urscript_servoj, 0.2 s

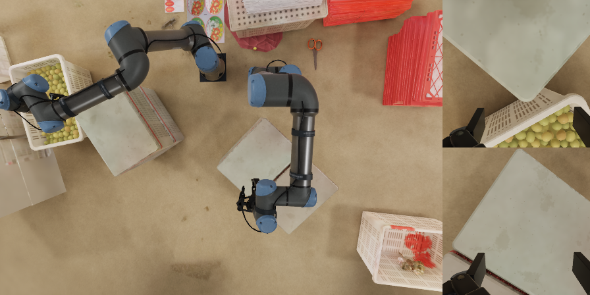R joints -271 -105 -77 -98 79 97, -581 -156 452, 12 21 -97, 99 7 14, 87. L joints -332 -126 -38 -106 98 -137, -407 827 514, -11 -10 -99, -99 6 10, 88. Camera -242 -56 1617, -15 8 -99, 21 -97 -11
servoj([-4.7301, -1.8241, -1.3421, -1.7069, 1.3847, 1.6933]) # right
rq_move(1) # right
servoj([-5.7976, -2.1975, -0.6625, -1.8551, 1.7184, -2.3888]) # left
rq_move(0) # left

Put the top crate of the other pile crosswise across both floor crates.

servoj([-4.7343, -1.8275, -1.3397, -1.7092, 1.3829, 1.6893]) # right
rq_move(0) # right
rq_move(1) # left
